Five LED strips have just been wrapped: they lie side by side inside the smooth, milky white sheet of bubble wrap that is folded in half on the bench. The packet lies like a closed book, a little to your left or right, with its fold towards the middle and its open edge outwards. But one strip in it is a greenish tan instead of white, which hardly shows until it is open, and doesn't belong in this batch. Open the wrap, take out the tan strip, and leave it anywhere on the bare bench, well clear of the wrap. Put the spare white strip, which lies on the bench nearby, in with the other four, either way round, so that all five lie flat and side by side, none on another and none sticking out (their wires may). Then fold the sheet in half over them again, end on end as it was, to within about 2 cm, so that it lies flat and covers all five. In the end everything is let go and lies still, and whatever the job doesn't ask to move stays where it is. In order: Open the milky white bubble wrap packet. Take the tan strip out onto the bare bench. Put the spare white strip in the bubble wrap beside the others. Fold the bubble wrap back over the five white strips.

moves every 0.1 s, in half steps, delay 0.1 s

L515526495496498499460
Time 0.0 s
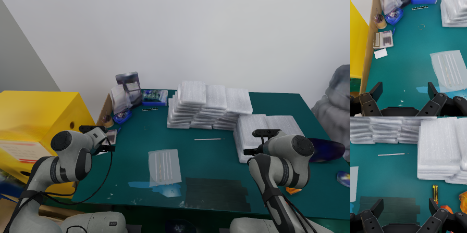C547 R601694361502589546600499497088e579645213 L404692370500588547600501496088e416646221

L529552490492498500460
L539566490490498500460
L536560495492498500463
L535558493490498500472
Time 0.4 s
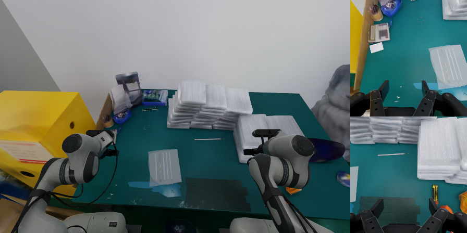C547 R601694361502589546600499497088e579645213 L409702368500591542600501498063e416646221

L535560493492496500481
L535560493492496500490
L535560491491498498500
L537560491489498498500
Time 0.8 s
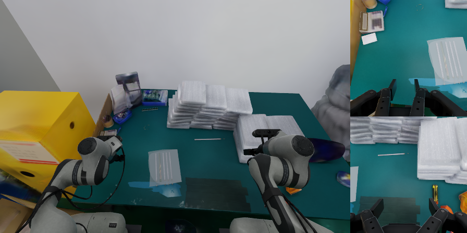C547 R601694361502589546600499497088e579645213 L417717366500594534600501500039e416642225

L537558493490496500500
L537560493492496500500
L535560493492498500500
L535562491491498498500
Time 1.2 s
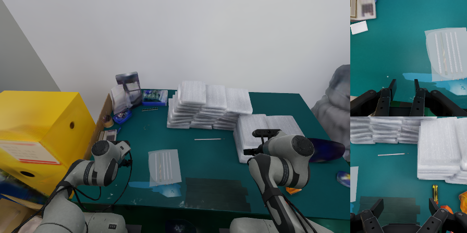C547 R601694361502589546600499497088e579645213 L423728364499596528600500502039e415637230

L537560493490496500500
L537560493492498500500
L537560493492498500500
L535562491491496498500
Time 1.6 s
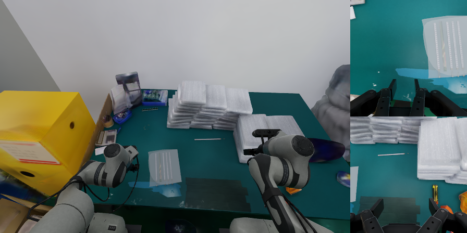C547 R601694361502589546600499497088e579645213 L431742361499598520600500504039e415629242

L535560493490496500500
L537560493490498500500
L537560493491498498500
L537560493491496498500
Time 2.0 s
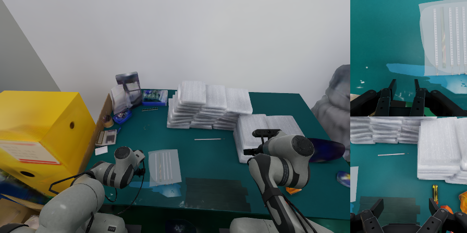C547 R601694361502589546600499497088e579645213 L437754359499599513600500506039e417623256

L535560491492496500500
L537556493490498500500
L532550496492498500500
L520536498
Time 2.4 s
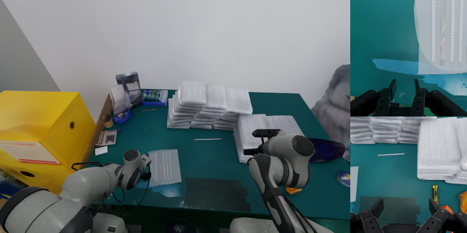C547 R601694361502589546600499497088e579645213 L444766357500600506600500508039e420619273

L516528499496498501500
L513524495
L514522499496500499500
L510520500
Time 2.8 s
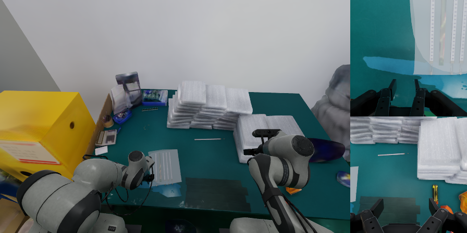C547 R601694361502589546600499497088e579645213 L448772356499600503600500509039e422618284

L506514499
L508514498498500500500
L508514498
L508514500498498500500
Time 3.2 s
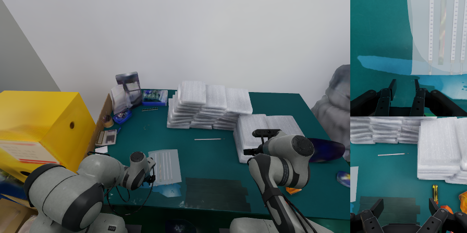C547 R601694361502589546600499497088e579645213 L450775355500600501600500509039e423619289

L506512501
L504508499
hold
hold
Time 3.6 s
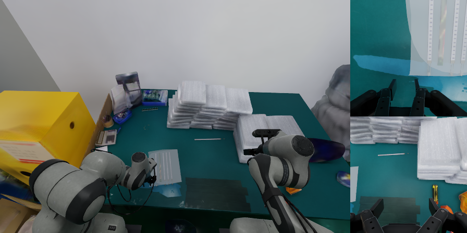C547 R601694361502589546600499497088e579645213 L451777355500600500600500509039e423619294

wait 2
L498514521
L495526538
L494532542
L496518523
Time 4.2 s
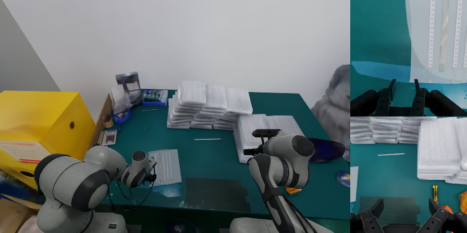C547 R601694361502589546600499497088e579645213 L450781361500600500600500510039e422621301

L497510515
L497512515
L495518517
L498514513
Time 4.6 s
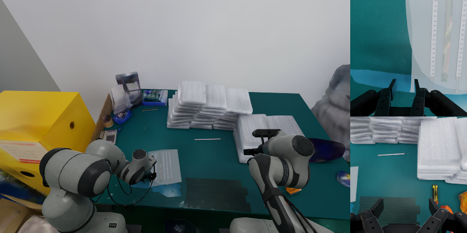C547 R601694361502589546600499497088e579645213 L449783363500600501600500509039e421622307

L499508504
L500510500
L500514500
L500512502
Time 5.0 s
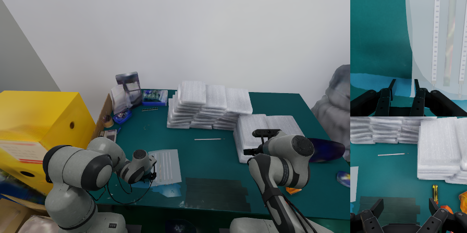C547 R601694361502589546600499497088e579645213 L449786364500600500600500509039e421624312

L500508502
L500506500
L500506500
L500504500498500500461
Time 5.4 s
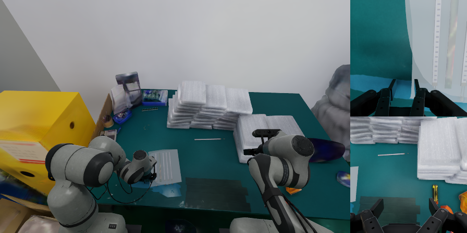C547 R601694361502589546600499497088e579645213 L449787364500600501600500509039e421625314

L500502500498500500461
L498502500498500500463
L496502499498500500472
L496502499500500500481
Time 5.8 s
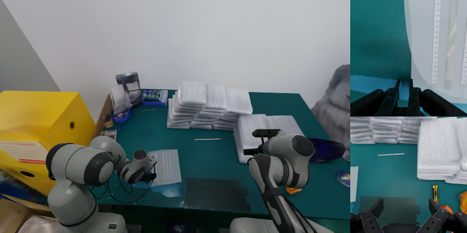C547 R601694361502589546600499497088e579645213 L449788365500600500600500509009e421625315

L498500500500500500490
L500500500500500500491
L500500500500500500491
L500500500500500500491
hold
L502480500
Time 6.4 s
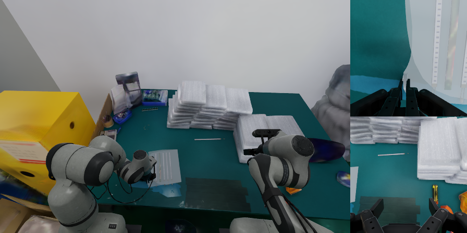C547 R601694361502589546600499497088e579645213 L449788365500600500600500509008e421624312

L502458500
L506428499
L510416498
L524408499
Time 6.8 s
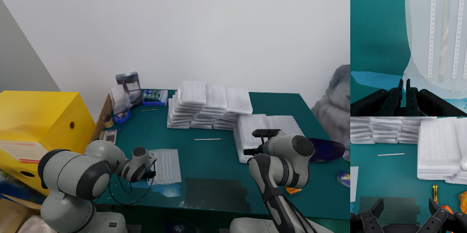C547 R601694361502589546600499497088e579645213 L450778365500600500600500510008e422621302

L531402502
L543402502
L549406502
L560416504
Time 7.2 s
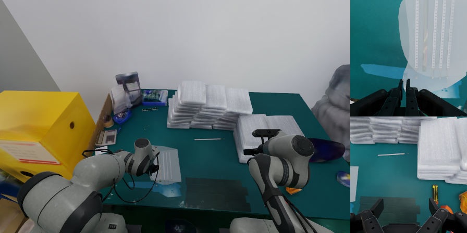C547 R601694361502589546600499497088e579645213 L458758365500600500600500509008e423619281

L566420505
L575428505500498498491
L577434507
L571452506500500498491
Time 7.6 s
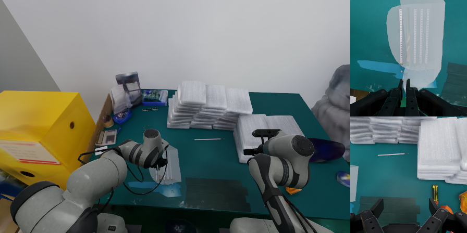C547 R601694361502589546600499497088e579645213 L475740367502600500600498510008e423619275

L565466507
L559474509500500498491
L561476508
L563478508502498498491
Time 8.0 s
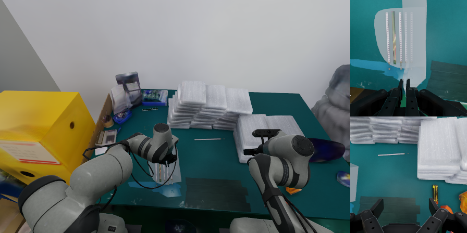C547 R601694361502589546600499497088e579645213 L488733368504600500600496509008e425619278

L565482507
L565488509500500498491
L567492509
L567494509500500498491
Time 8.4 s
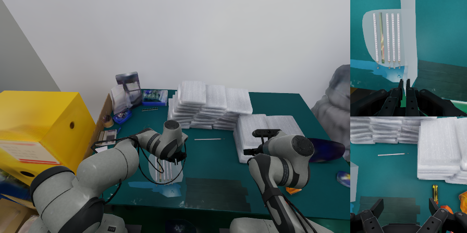C547 R601694361502589546600499497088e579645213 L503731369506600500599494509008e427619286

L567500509
L569504509502498498491
L569508511
L567512511502500498491
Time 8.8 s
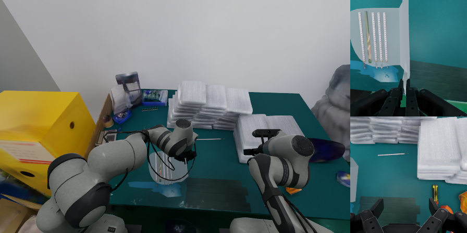C547 R601694361502589546600499497088e579645213 L515731370508600500599492510008e429621295

L566516511
L567520509502500498491
L566524511
L564528512504498497491
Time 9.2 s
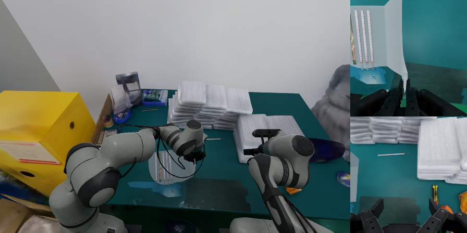C547 R601694361502589546600499497088e579645213 L531736372510600500599490509008e434625309

L561530510
L559536509502500498491
L555538511502500498491
L555540511501500496491
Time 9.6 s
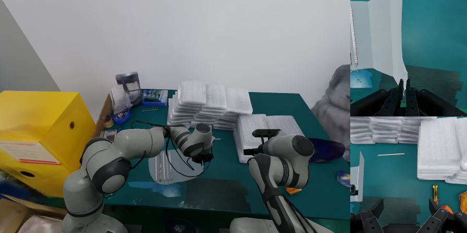C547 R601694361502589546600499497088e579645213 L542742373511599500599489510008e439631319

L551546510
L549546511502500498491
L547550511504498497491
L543552510
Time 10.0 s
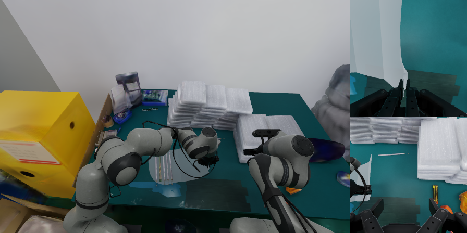C547 R601694361502589546600499497088e579645213 L552753374513599500599487509008e446639327

L538556509501500496491
L536556509
L531560510501500496491
L526558507
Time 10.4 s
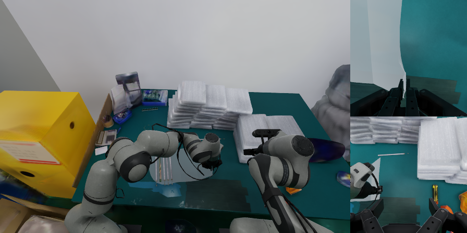C547 R601694361502589546600499497088e579645213 L560768375516599500598484509008e453648332

L524552505504498497491
L516532507
L511524506
L507522505
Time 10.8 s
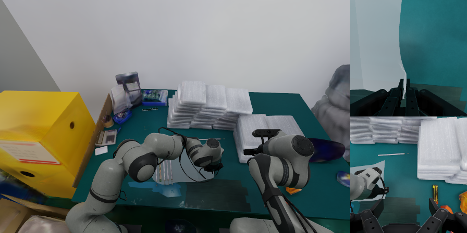C547 R601694361502589546600499497088e579645213 L563776375516599501598483510008e457655335

L507528505
L507526505
L505516505
L503508504
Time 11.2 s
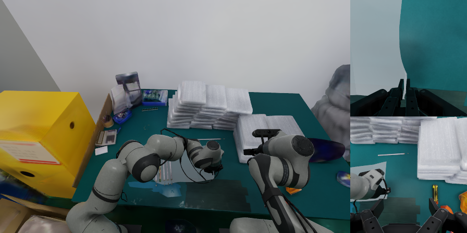C547 R601694361502589546600499497088e579645213 L564782375516599501598483510008e459658336

L503508504
L503510504
L505512503
L505512505
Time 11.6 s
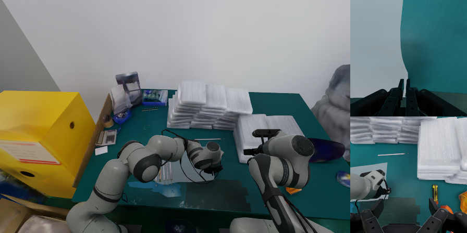C547 R601694361502589546600499497088e579645213 L564784375516599501598484510008e460659336

L503504505502500498521
L503498504502500498521
L500496502502500500521
L500496502500500500519
